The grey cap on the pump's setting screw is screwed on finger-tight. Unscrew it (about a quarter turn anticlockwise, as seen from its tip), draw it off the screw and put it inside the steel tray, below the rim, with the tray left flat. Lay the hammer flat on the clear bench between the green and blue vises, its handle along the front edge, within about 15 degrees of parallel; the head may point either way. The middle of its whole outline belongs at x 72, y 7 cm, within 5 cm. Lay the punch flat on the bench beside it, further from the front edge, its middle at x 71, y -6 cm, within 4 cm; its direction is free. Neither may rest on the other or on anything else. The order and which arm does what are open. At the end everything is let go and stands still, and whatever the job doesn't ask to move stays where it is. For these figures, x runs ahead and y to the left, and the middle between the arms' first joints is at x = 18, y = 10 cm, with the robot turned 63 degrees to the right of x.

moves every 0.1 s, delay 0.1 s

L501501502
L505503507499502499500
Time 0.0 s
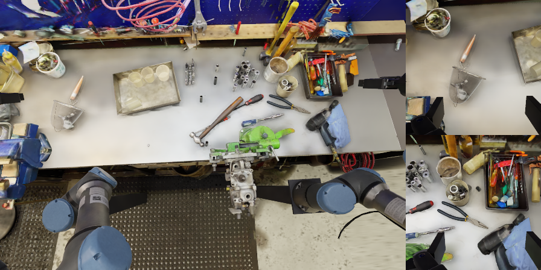C575 R641642335495586550600501508088 L353643319495587548600504504088

L510506515498504498500
L517510524496507497500
L525513531495508497500
L535518538493510496500
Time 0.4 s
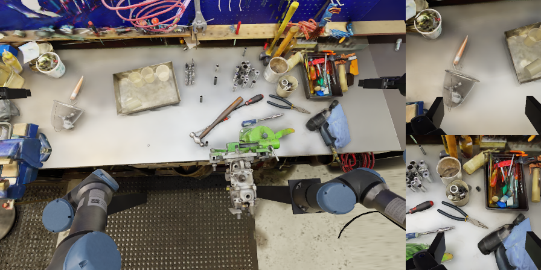C575 R641642335495586550600501508088 L358646324500589546600501498088

L546524543492511496500
L558530547491513497500
L571537547491514498500
L584543545490515499500
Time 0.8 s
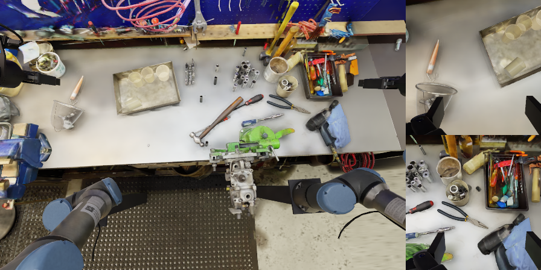C575 R641642335495586550600501508088 L379657342511593534598495481088

L598550539490516500500
L610556531490516501500
L620562519490516503500
L626566506490516504500
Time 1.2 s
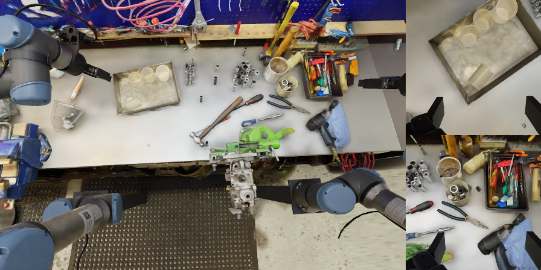C575 R641642335495586550600501508088 L417677355516597519592492463088

L629570490491516506500
L628573476492516506500
L624573462494515507500
L614572452495514507500
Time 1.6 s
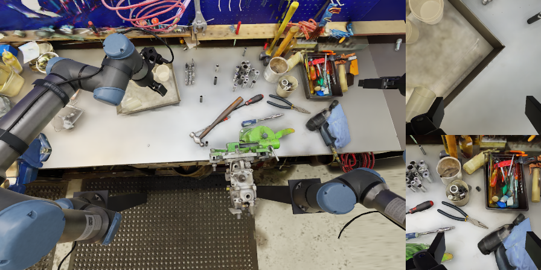C575 R641642335495586550600501508088 L458699350512599507585494447088

L602568445497513507500
L587563442497511506500
L573555443498510506500
L556546450499508505500
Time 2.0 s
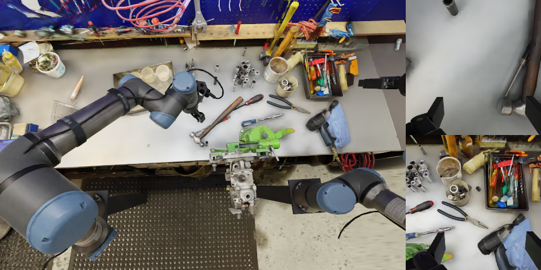C575 R641642335495586550600501508088 L495724330504600501576497435088

L540535461500506504500
L523521476500503502500
L510509490
L503502498
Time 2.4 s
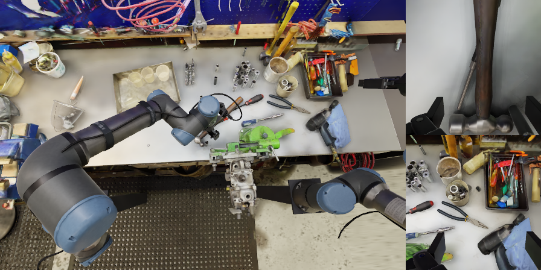C575 R641642335495586550600501508088 L509735317500600500571500430088

hold
hold
hold
L500506500500501500460
L499510500500501500460
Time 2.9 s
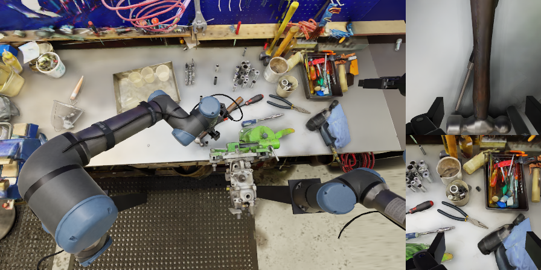C575 R641642335495586550600501508088 L509735317500600500571500430088

L498513500500501500460
L497513499500500500470
L497512499500500500486
L498512499499500500493
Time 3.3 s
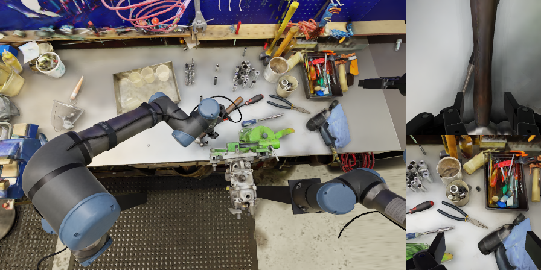C575 R641642335495586550600501508088 L509739317500600500571500429044

L499510500
L499509500
L499505500500500500460
L499503499500500500460
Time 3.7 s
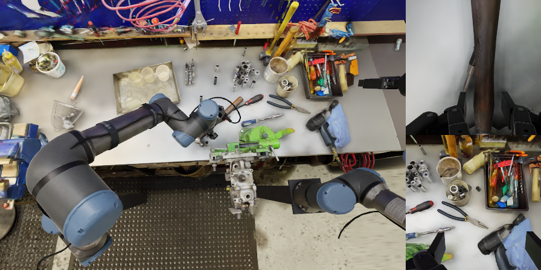C575 R641642335495586550600501508088 L508742317500600500571500429040

L499501499500500500461
L499501500500500500477
L499501500500500500477
L499501499500500500477
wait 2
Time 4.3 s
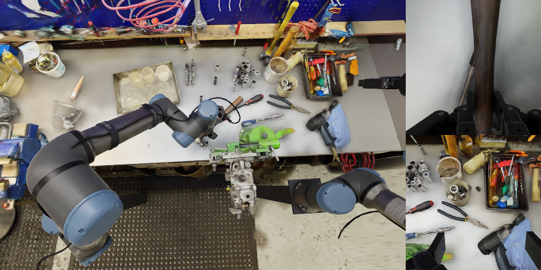C575 R641642335495586550600501508088 L508742317500600500571500429024

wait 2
L499496499
L498491499
L498486500
L499482502
L498482503
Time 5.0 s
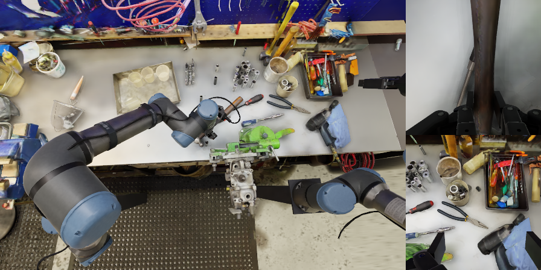C575 R641642335495586550600501508088 L508740317500600499571500429024

L498483502
L498483502
L498483502
L498482502
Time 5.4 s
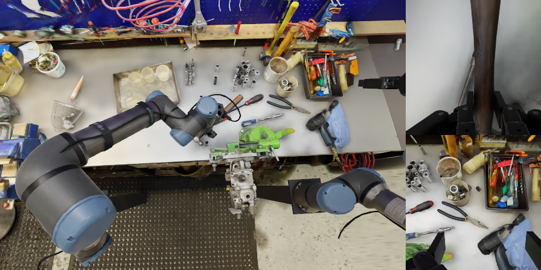C575 R641642335495586550600501508088 L507735317500600499571500429024

L498482503
L498483502
L498484502
L499489501
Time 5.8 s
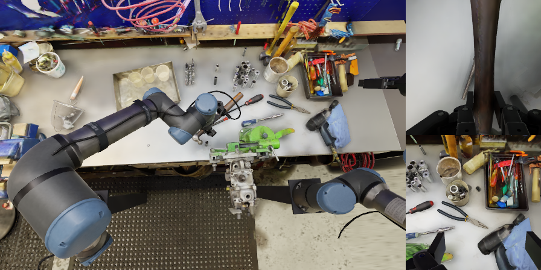C575 R641642335495586550600501508088 L506730317500600499571500429024

L500493502
L500496502
L500496501
L500497501
L500497501
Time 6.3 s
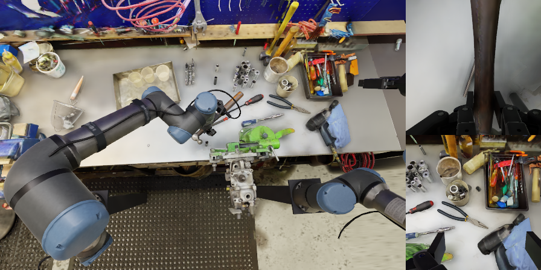C575 R641642335495586550600501508088 L506728318500600500571500429024

L500498501
hold
hold
hold
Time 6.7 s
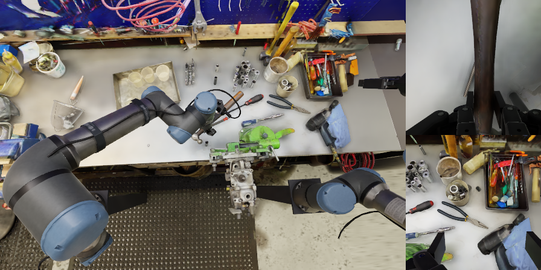C575 R641642335495586550600501508088 L505728318500600500571500429024

hold
L498500501
L491499506500501500490
L480497512500502500490
L468496518500504501490
L458495522500505501490
L448495525500506501490
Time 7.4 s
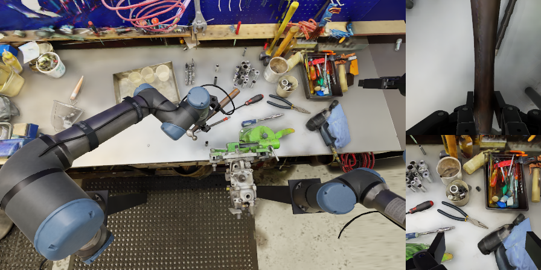C575 R641642335495586550600501508088 L496726324500600500567500426024

L438494526500506500490
L430494526500507500490
L423494524500508500490
L417495520500509501490
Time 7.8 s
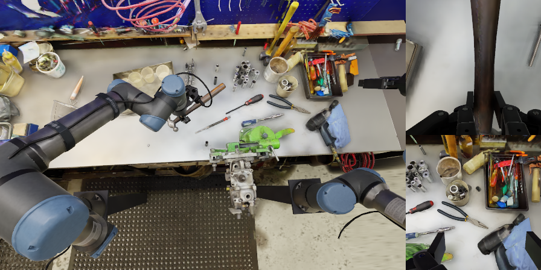C575 R641642335495586550600501508088 L471724333500600501561501421024

L412495516501509501490
L409496510501509501490
L407498503500510501490
L408500496499511501490
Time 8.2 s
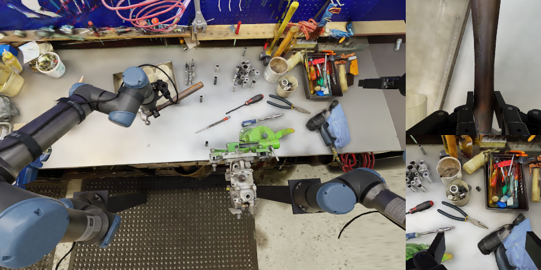C575 R641642335495586550600501508088 L438722338499600502551502414024

L410502489499511501490
L413504482500511501490
L416506475500511501490
L422508470500511501490
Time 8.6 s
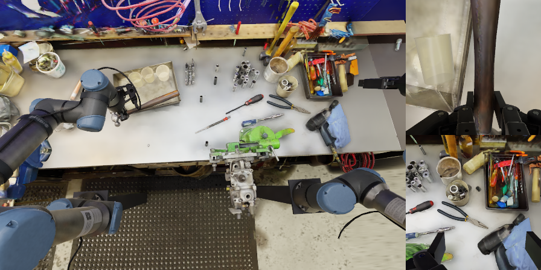C575 R641642335495586550600501508088 L406723332497600502538503408024

L429509466499510501490
L436511463499510501490
L443513461499510501490
L451514460499510501490
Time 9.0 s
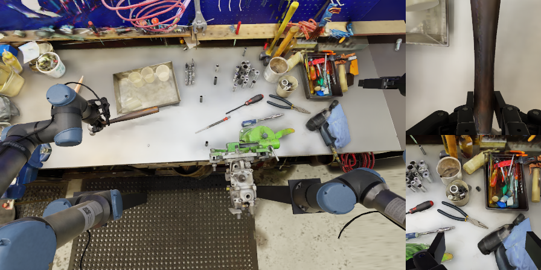C575 R641642335495586550600501508088 L381726319496600501526502403024

L458515460499509501490
L465514462499508501490
L471515464499508501490
L476514467499507501490
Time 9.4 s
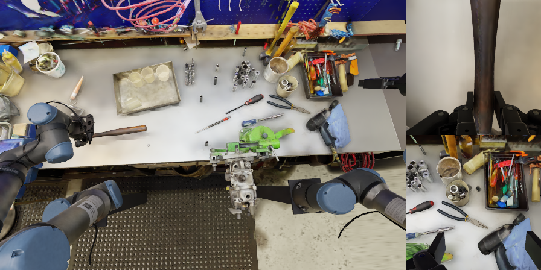C575 R641642335495586550600501508088 L367731305495600501515502401024

L481514471498506501490
L486512475499505500490
L491510480499505500490
L494507485500503500490
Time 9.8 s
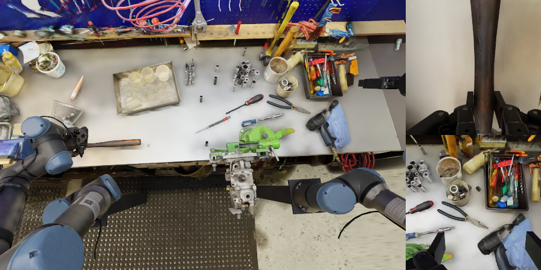C575 R641642335495586550600501508088 L361735295494600500507501400024

L497505491
L499503496
L500502498
hold
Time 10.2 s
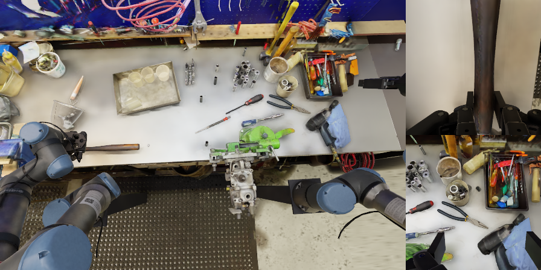C575 R641642335495586550600501508088 L361736293494600500506501400024

hold
L501502499
L501502499
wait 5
L500504500
L500508500
L500512500
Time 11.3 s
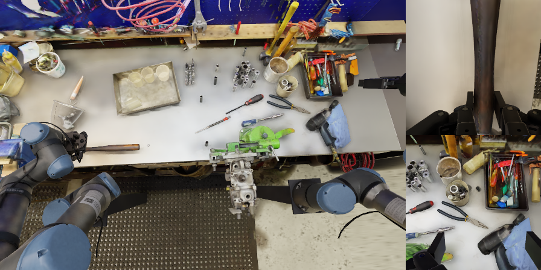C575 R641642335495586550600501508088 L361738293494600500506500400024

L500512500
L500508500
L500505500
L500504500
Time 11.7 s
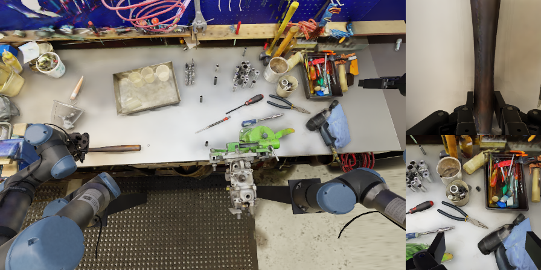C575 R641642335495586550600501508088 L361741293494600500506500400024

L500506500
L500506500
L500504501500501500518
L500501500500501500518
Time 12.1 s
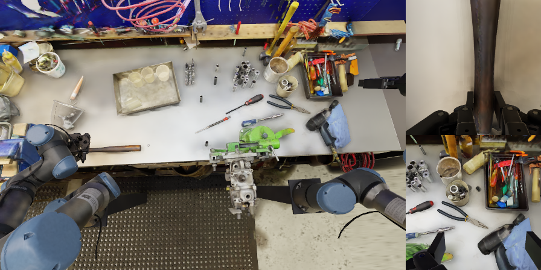C575 R641642335495586550600501508088 L361743293494600500506500400024

L500500501500500500518
L500499500500500500511
hold
hold
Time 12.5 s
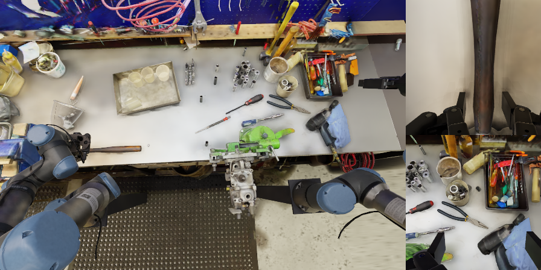C575 R641642335495586550600501508088 L361743293494600500506500400042

hold
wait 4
L500495500
L500489500
L499485501
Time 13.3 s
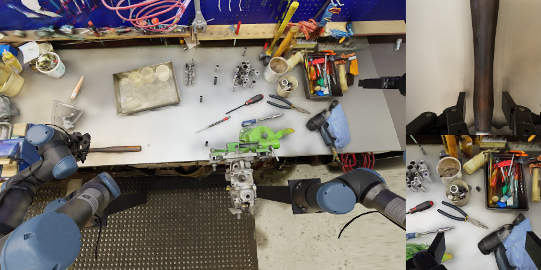C575 R641642335495586550600501508088 L361741293494600500506500400042

L500485500
L500486500
L500486500
L500491500
